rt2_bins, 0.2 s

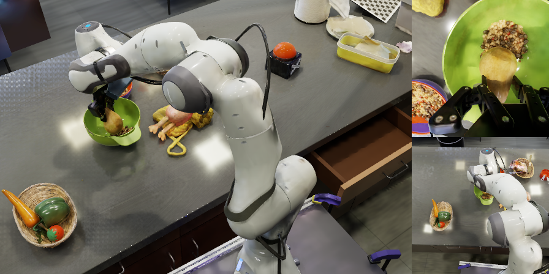R 651 178 78, 0 0 -100, -58 81 0, 45. Camera -443 454 1118, 58 -35 -73, -52 -85 0

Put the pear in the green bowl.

0 128 128 127 128 128 129 10
